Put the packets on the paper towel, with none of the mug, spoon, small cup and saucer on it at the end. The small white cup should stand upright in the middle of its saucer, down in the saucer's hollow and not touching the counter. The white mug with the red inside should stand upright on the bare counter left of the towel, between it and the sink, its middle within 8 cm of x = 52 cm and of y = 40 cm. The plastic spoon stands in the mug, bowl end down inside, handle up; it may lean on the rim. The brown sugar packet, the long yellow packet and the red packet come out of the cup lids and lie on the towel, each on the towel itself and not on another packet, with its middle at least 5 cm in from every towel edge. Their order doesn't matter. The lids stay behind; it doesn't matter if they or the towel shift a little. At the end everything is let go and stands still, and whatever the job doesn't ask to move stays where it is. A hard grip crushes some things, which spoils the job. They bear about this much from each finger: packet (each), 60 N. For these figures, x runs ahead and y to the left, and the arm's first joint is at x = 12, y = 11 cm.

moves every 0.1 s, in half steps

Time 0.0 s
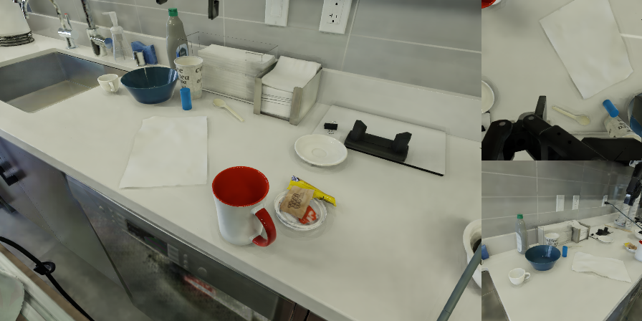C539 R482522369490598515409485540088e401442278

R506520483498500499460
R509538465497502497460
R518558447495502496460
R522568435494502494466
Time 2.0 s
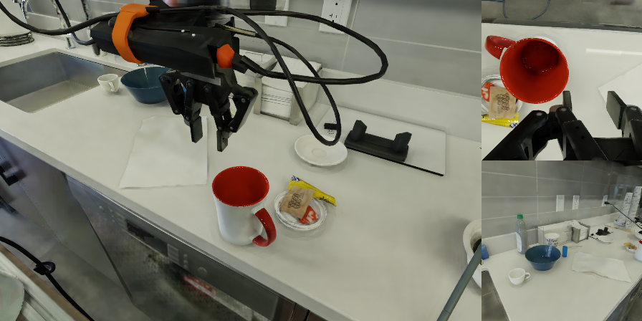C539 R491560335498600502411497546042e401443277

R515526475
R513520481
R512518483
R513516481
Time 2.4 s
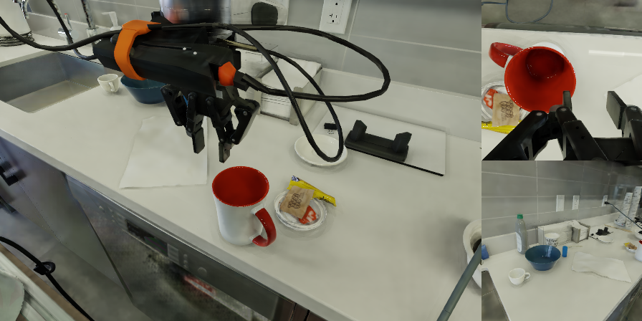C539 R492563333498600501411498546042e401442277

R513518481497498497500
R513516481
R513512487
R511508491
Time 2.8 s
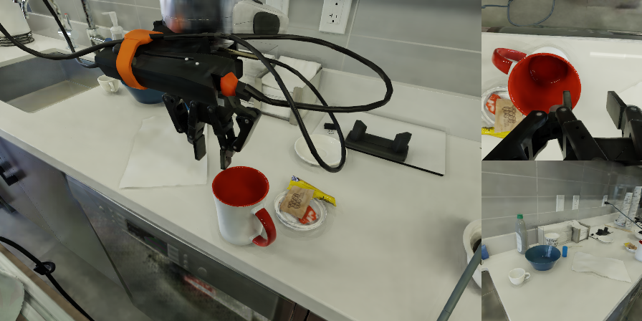C539 R492564331498600500411498546042e402442278

R511506493
R510504495
R510502495
R508502494
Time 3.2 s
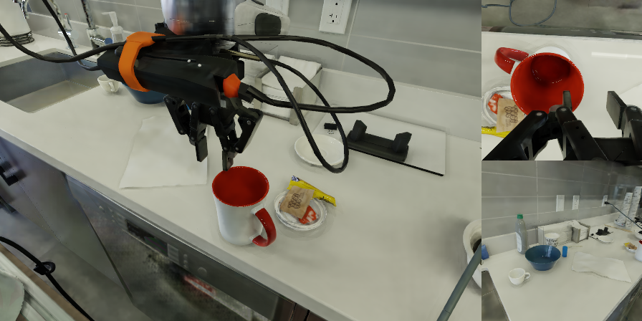C539 R493565330499600500411499546042e402442278

R504502495
hold
hold
hold
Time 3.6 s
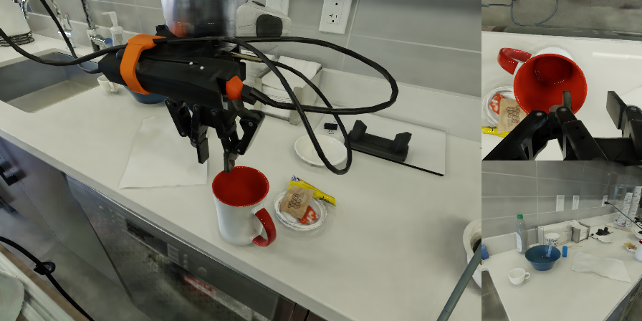C539 R494565330500600500411500545042e403442279

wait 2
R501518503
R501534503
R500534500
R500536500
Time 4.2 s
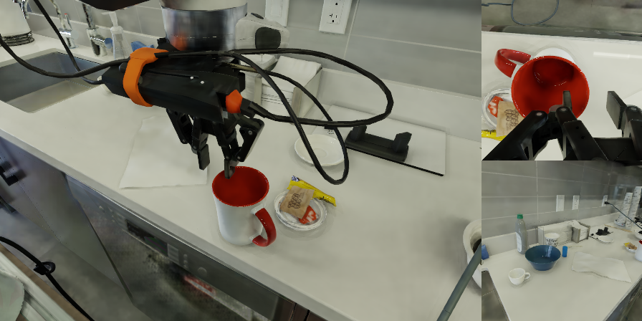C539 R494569330500600500411500545042e404442280

R501534503
R501532504
R501526504
R498522506
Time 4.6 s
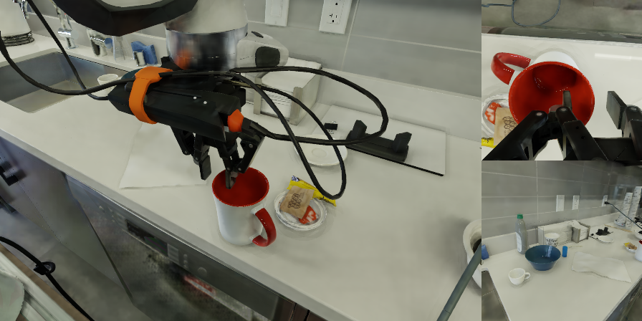C539 R494573329500600499411501545042e407442283

R497520508
R497520509
R495520509
R495518509
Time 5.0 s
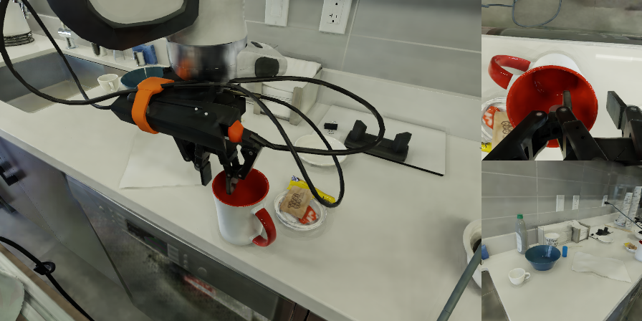C539 R494576329501600498411501545042e408442284

R496514511
R496508511
R496504511504500501460
R496502513504500501460
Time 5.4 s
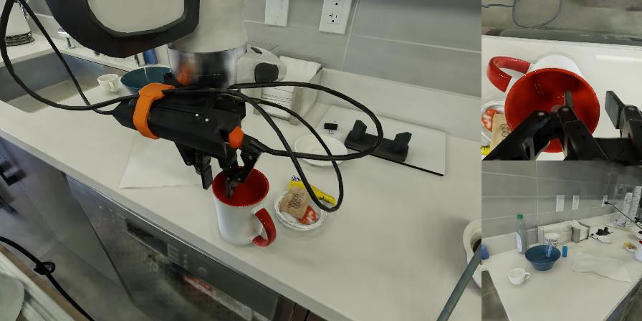C539 R494577328501600498411502545035e409442285

R496500513504500501461
R496500511504502501470
R496500511504502501479
R497500508504502501488
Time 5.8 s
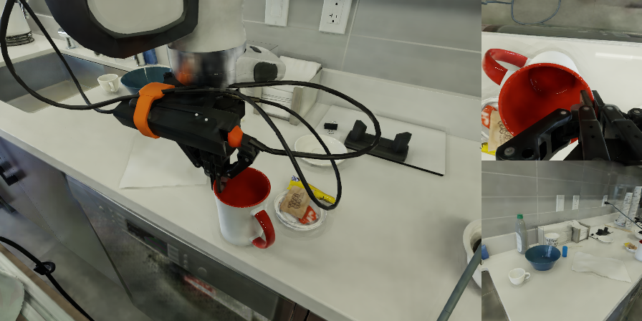C539 R494577330501600499411501545006e409442285

R497500503501500503493
R496500501501500503493
R496500501499500502493
R496500501
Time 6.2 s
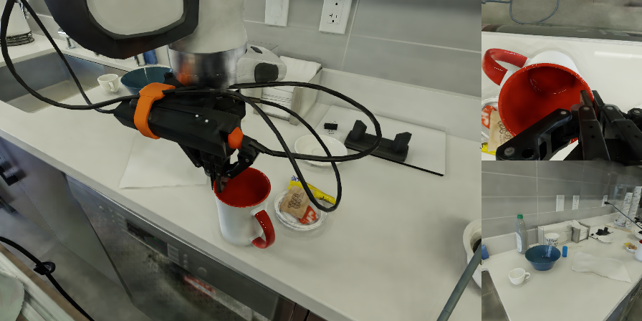C539 R494577330501600500411501545006e409442285

R496500501
R496500501
R496500501
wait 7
R487484506499498502493
R477468513500496500493
R454468531500490500493
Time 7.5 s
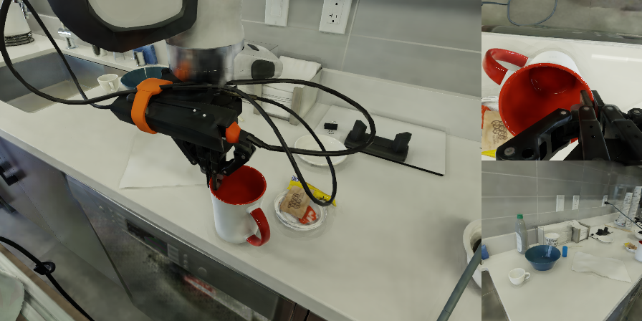C539 R492577331499600499410499544006e409442284

R439470545501484498493
R438472553504482495494
R437472557505482491494
R437472557505482491494
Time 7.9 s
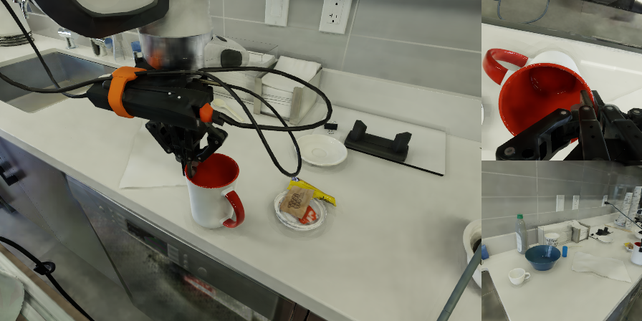C539 R480576338496600498406497533006e405442281

R434472558505482491494
R456474544505488491494
R458474545505488491494
R454474548507488492494
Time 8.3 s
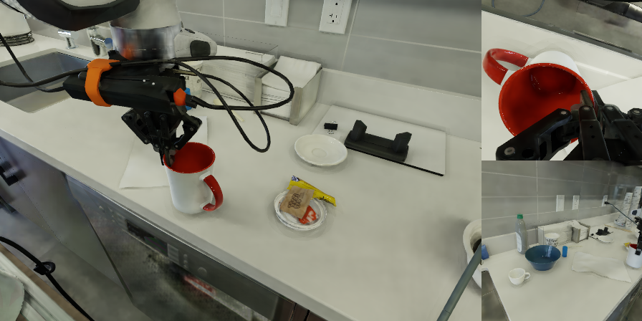C539 R470576345496600497403497523006e402442279

R443474557507484492494
R459476547507488492494
R454476550507488492494
R453476552507488492494
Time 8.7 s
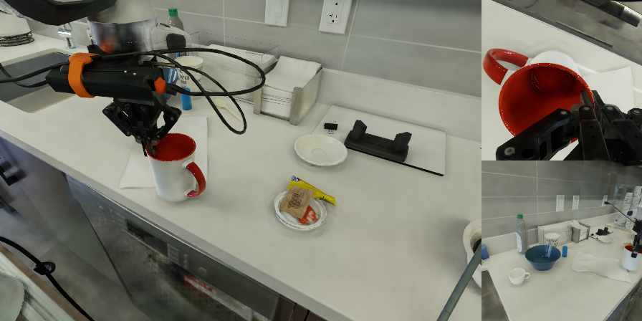C539 R461575351496600497401497515006e400443277

R444476559507486492494
R458476549505490491494
R456476551507488492494
R453476554507486492494
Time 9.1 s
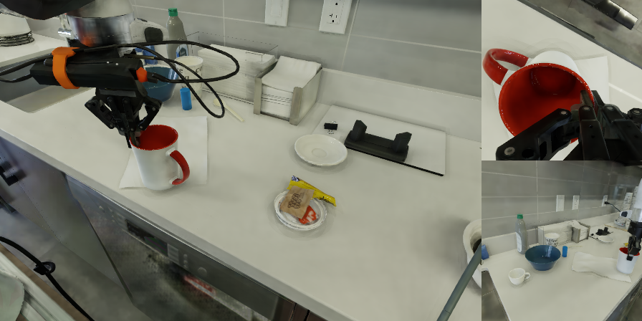C539 R451575358497600497400497505006e400443277

R444476561506484494494
R460476552506490494494
R457476553506488494494
R454478556506488494494
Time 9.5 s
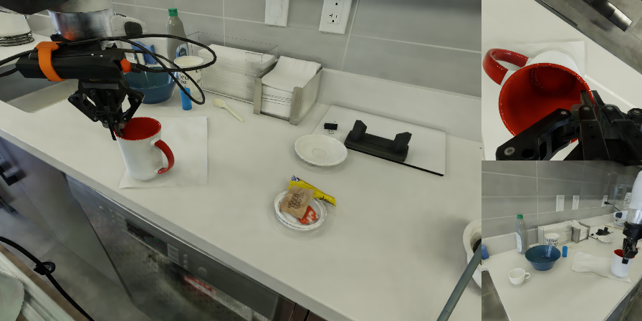C539 R442575363497600497400497497006e400443277

R444478566506484494494
R462478557506488494494
R460478563506488494494
R458480568506488494494
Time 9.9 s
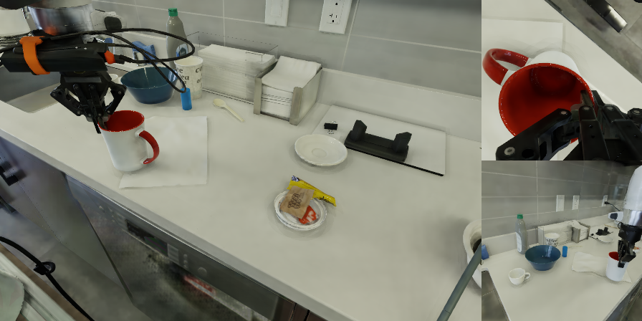C539 R431574369497600497401497487006e401442278

R449482578506484494494
R463484568506490494494
R459484571506488494494
R456484574506488494494
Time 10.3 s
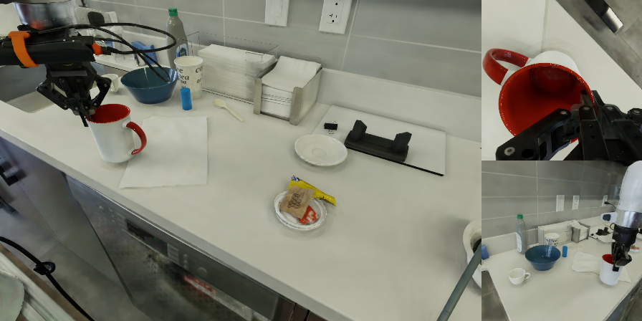C539 R422574375498600497403497478006e402442281

R445484583508484494494
R459484573508490496494
R456486576508488496494
R454486580508488496494
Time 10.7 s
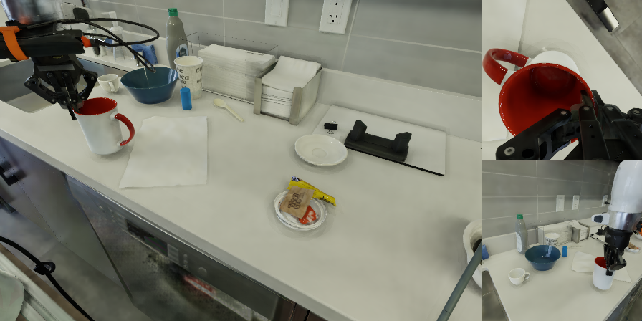C539 R413574382498600496405497469006e402441286

R444486587508484496494
R458486577509488497494
R453486577509488497494
R450486580509486497494
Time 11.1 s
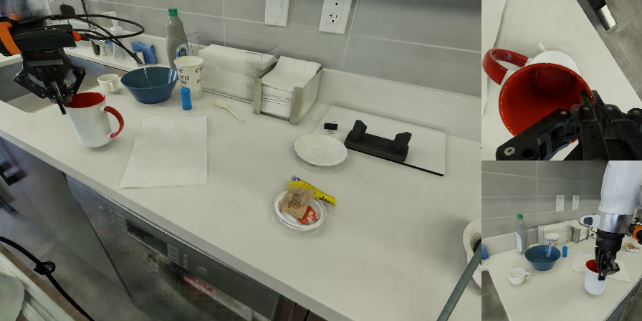C539 R404574388499600496408497461006e402441292

R441486588509484497494
R453486577509488497494
R453488579509488499494
R456488576509488499494
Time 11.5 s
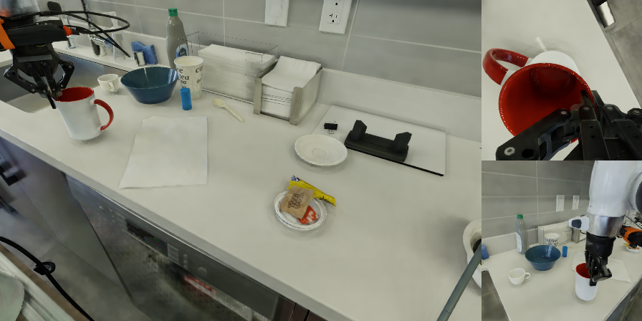C539 R395574395499600496412497453006e401441299

R456488576509488499494
R461488571509488499494
R470492564509490499494
R478496558509492499494
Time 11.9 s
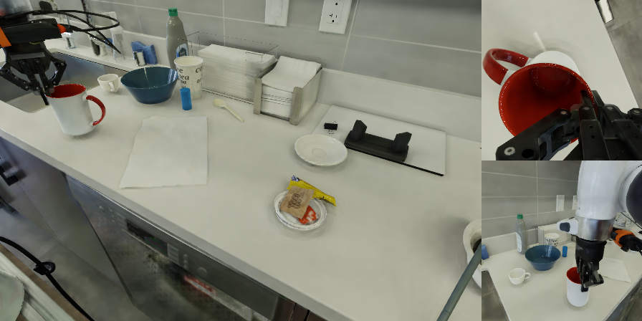C539 R388575400499600496415497448006e400442304

R487498552509494497494
R492496550509494497494
R497496547511496497494
R502500545511498497494
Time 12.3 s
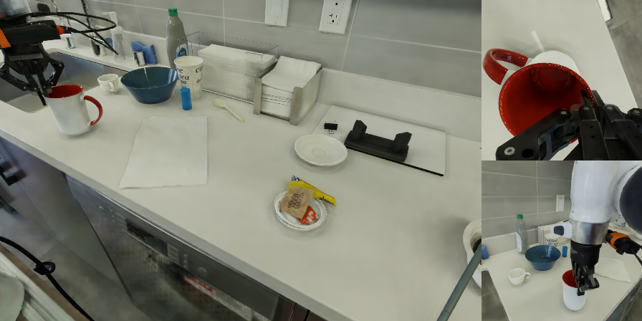C539 R385576402499600495416496446006e400443308

R505506542511498497494
R506512540509498497494
R505512535509498497494
R506512534509498497494
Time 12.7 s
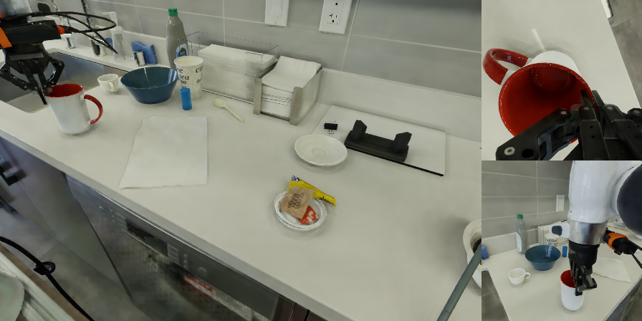C539 R384576403498600496416497446006e400443309

R507512530509498497494
R509512530509498497494
R509512528508500496493
R509512528508500496494
R509510524508500496493
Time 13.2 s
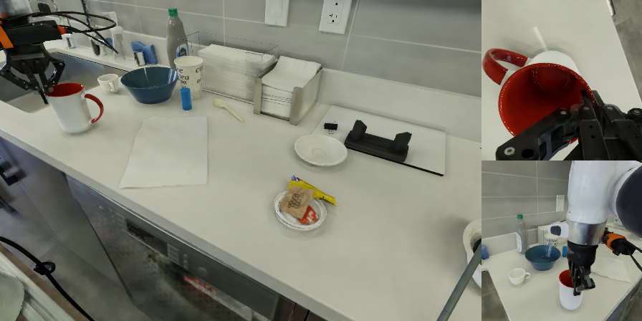C539 R384576405499600498417498445006e400443310

R508510522506500496529
R508508515505502497529
R507506511503502499528
R506496508503502499520
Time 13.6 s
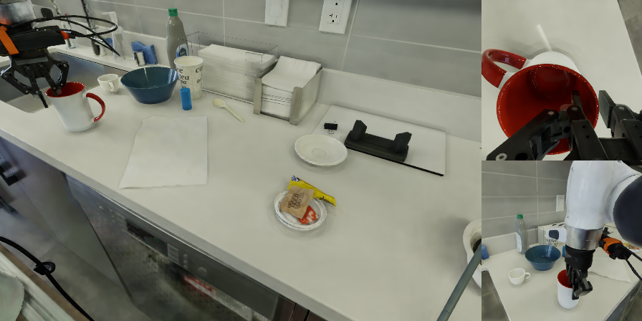C539 R385579406500600499417499445025e400444312

R504488506503502499511
R503484503
R501486498
R502490494
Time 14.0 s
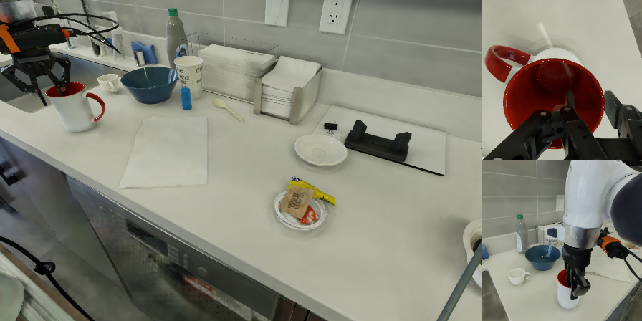C539 R385578408500600500416500445036e400444313

R501492492
R501494492
R501496490
R502500488
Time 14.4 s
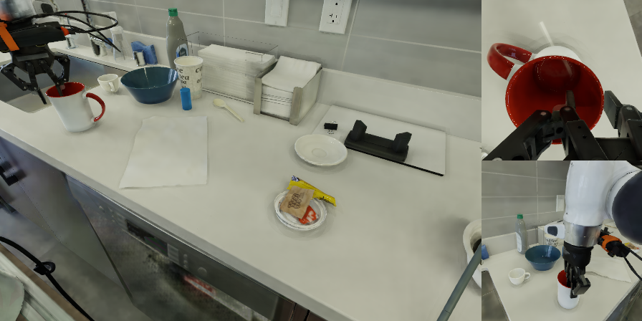C539 R385577408500600501416501445036e400444312

R502500488
R501500492
R501500496
hold
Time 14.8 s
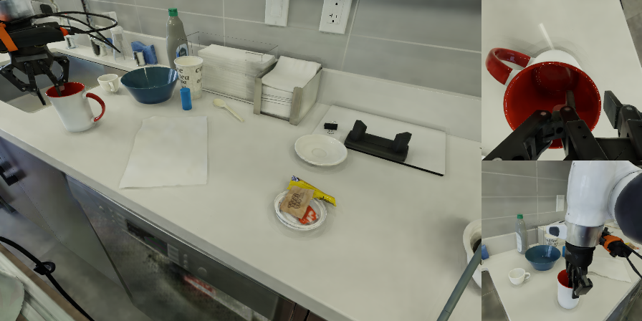C539 R385577407500600500416500445036e400443311

hold
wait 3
R499474502
R499450502
R501414503502498501514
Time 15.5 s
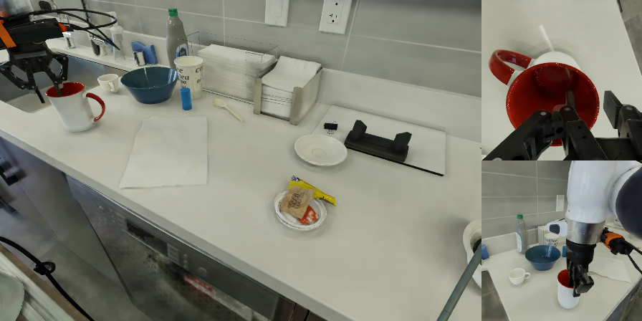C539 R386574406501600500416501445037e400443308

R501386504506498502514
R529404508509498505511
R557434506511496506500
R580466506510494508500
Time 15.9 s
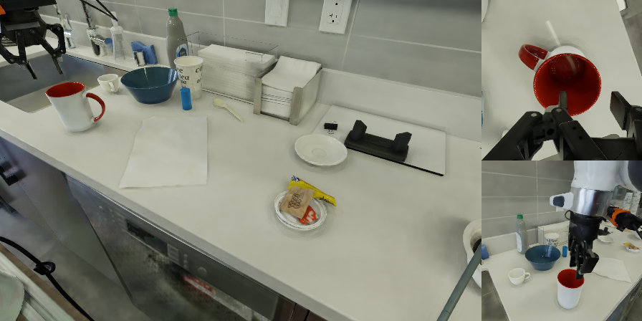C539 R391560408502600504416504446049e400441299

R565492501508494507500
R566506503508494507500
R567514508510494508500
R576516513514492509500
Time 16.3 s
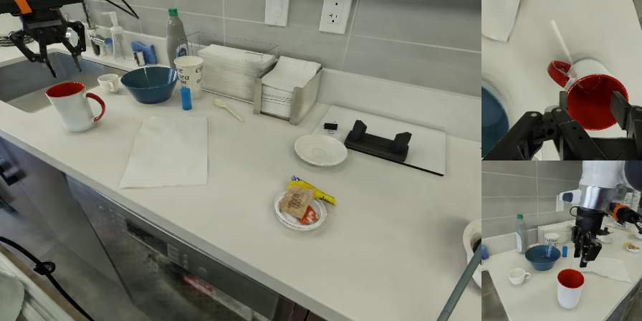C539 R403560407501600506416504445049e402441296

R561514514512494508500
R565514513515494507500
R568514516515494507500
R580516518515492507500
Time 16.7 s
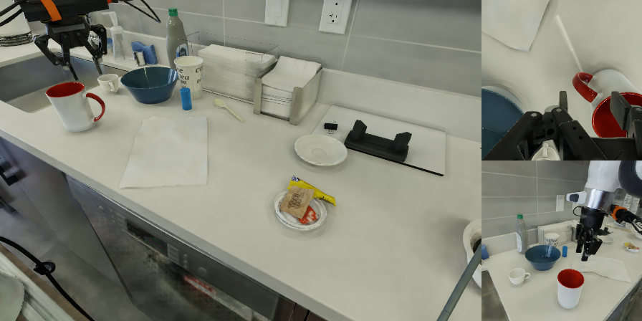C539 R414562408499599510417505445049e404441296

R566514518513494506500
R570518519513494504500
R573522522513494504500
R583526523515492505500
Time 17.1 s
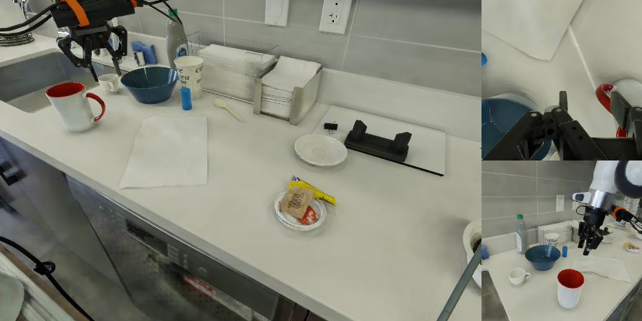C539 R426562408498599514417506444049e405441297

R571524522513494504500
R577524523513494504500
R580524525514494503500
R592524527514494503500
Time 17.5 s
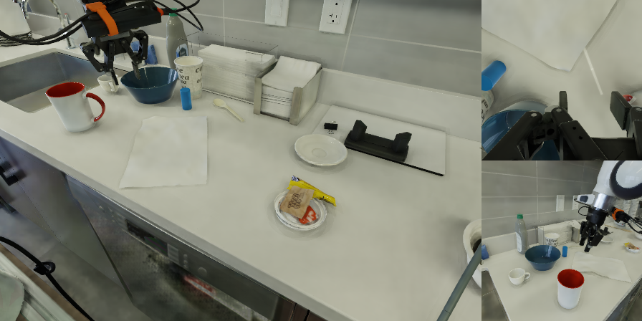C539 R436565408495598519418507444049e407442299

R578520526512494502500
R583520530513494500500
R589520532513494500500
R599522533513494498500
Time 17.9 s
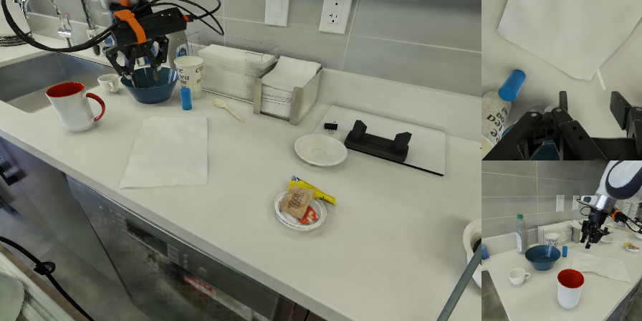C539 R447566409493597523418508443049e410442303

R587522529511496497500
R592524528511496497500
R595524530511496497500
R606524531513494498500
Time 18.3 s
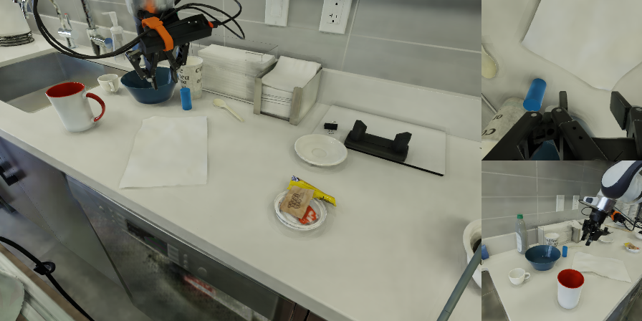C539 R458568410492596527419509443049e412443308

R592522528511496497500
R597524526509496497500
R599524527509496497500
R607526527511494497500
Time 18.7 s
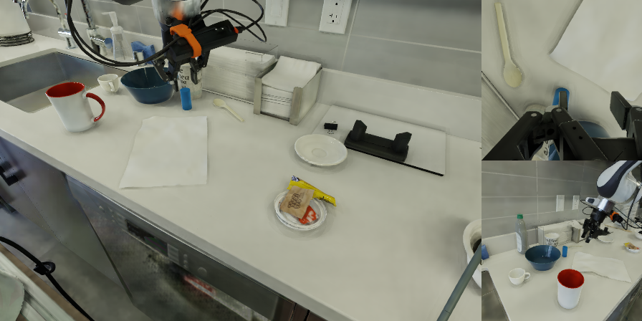C539 R470570412491595531419512443049e415445313

R592524522509494499500
R594526521509494499500
R596528522509494499500
R604530524511494499500
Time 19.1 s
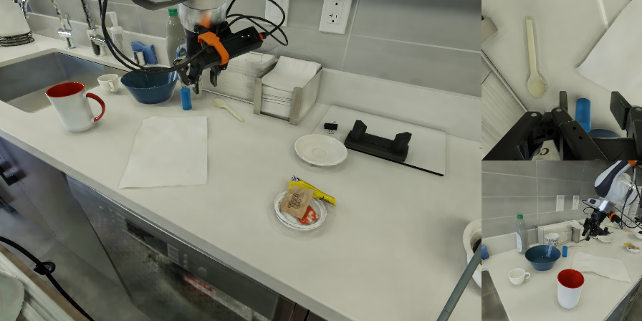C539 R482572413491593535419514443049e419448319

R588526521509494499500
R586536520509494499500
R580542520511494499500
R575546521511494499500
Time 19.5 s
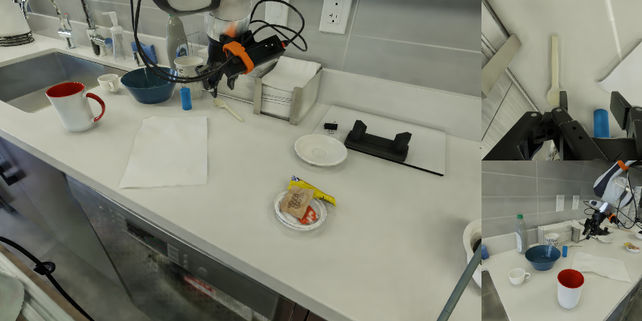C539 R492575414489591539420515442049e424451324

R570546519509494499500
R561542518507496498500
R546540520507496498500
R534536518507496498500
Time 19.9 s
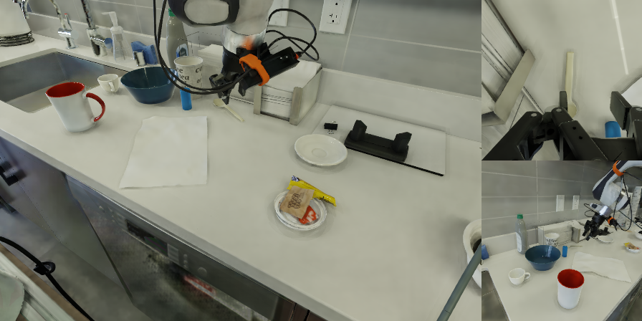C539 R498579414488591541420516442049e428454328

R526534517507496498500
R525532515505496497500
R525532513506496496500
R526532511506496496500
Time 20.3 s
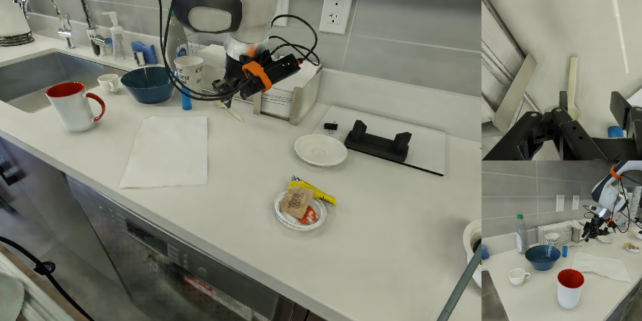C539 R499582415487590542420516442049e430456330

R525530508506496496500
R525526508506498496500
R523520508504498495500
R522516509
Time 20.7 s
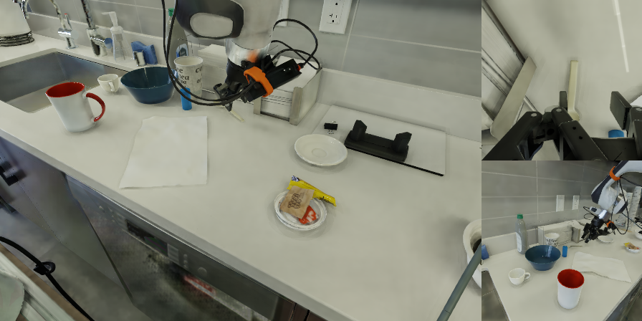C539 R500584415487589543420516442049e431457331

R520514509
R520514509
R521514507
R520514504
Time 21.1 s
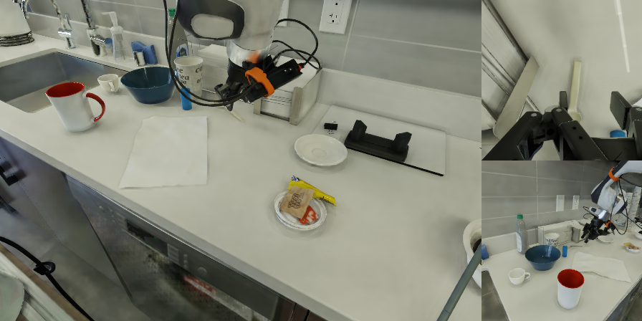C539 R501585416487589544421517441049e432458332

R516510503
R512506502
R506502500
hold
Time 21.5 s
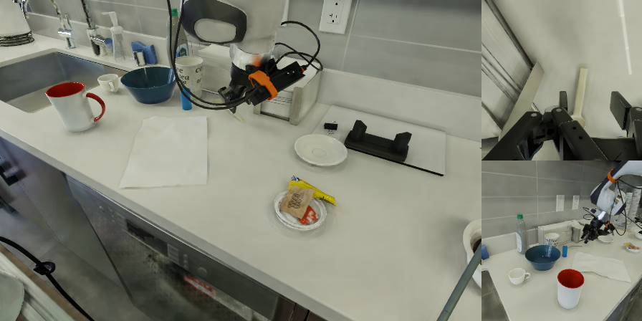C539 R503586416488589544421519441049e433459333

hold
R498496499
R498496499
R496496499
R496498499
R496498499
R496498499
R496498499
R496498499
R498498499
R499498497
R499498497
R499498497
R499498497
R496512505499502502478
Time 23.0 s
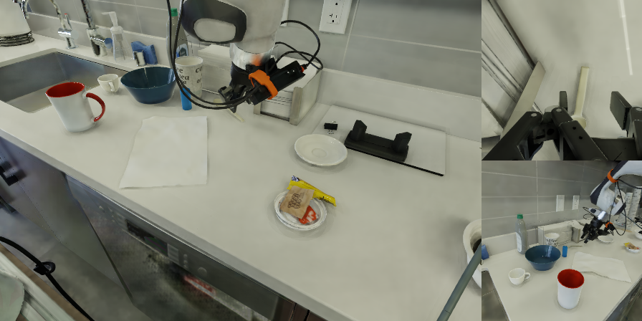C539 R503586417489589544422519441048e433459333

R494526513499502502478
R494526513499502502481
R497536516500502500491
R498540518
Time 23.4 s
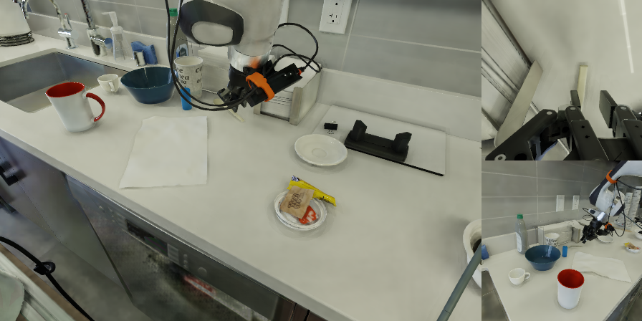C539 R502588418489589545420519442028e433460334

R500540519
R503536518
R504534518
R506530519
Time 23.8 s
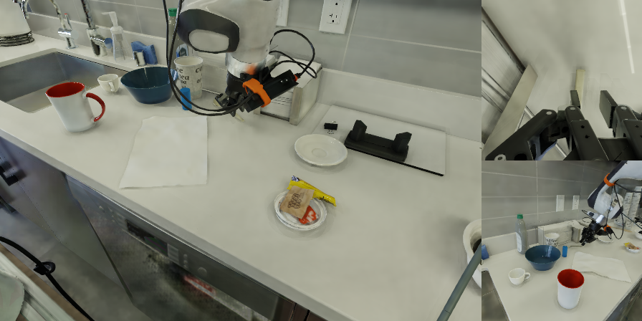C539 R500591418489589544420518443028e433461336

R508530522
R508532522
R508528522
R509524518
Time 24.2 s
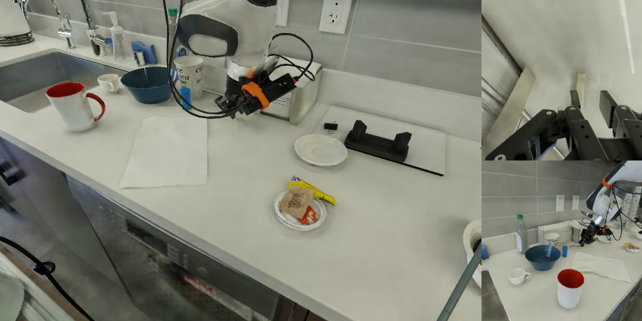C539 R500594419489589544420518443028e434462337

R509520516
R510516514
R510514514
R510514514
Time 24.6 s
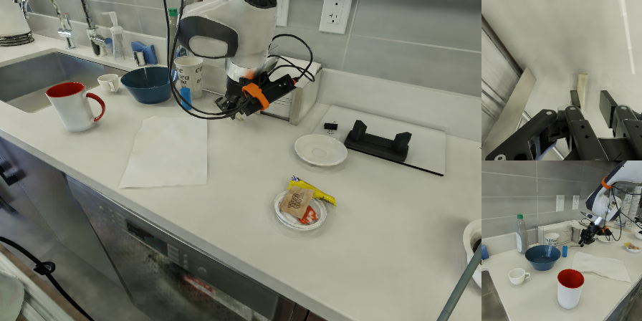C539 R500594420489589544420519443028e434463338

R509512511
R508510507
R505506504
hold
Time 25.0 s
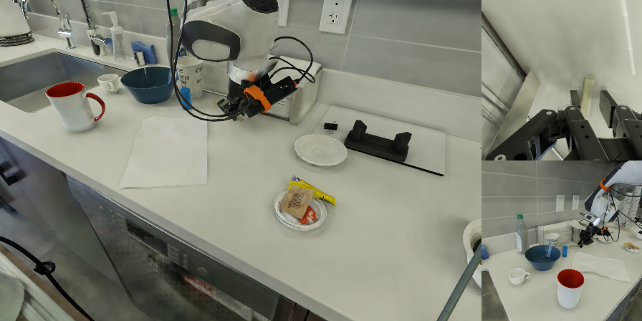C539 R501596421489589544421519442028e435465339

hold
R498496499
R496498499
R496498499
R497498497
R497498497
R497498497
R497498497
R497498497
R497498497
R497498497
R497498497
R497498497
R497498497
R499498497
R499496497
R499496497
R499496497500500500472
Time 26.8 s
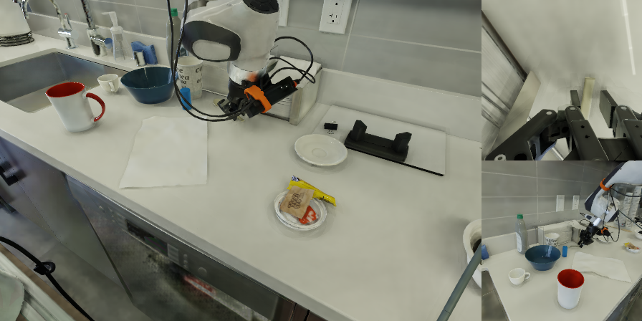C539 R501596421489589544421519442026e435465339

R498498499500500500472
R500498500500500500475
R500500500500500500484
R500500500500500500493
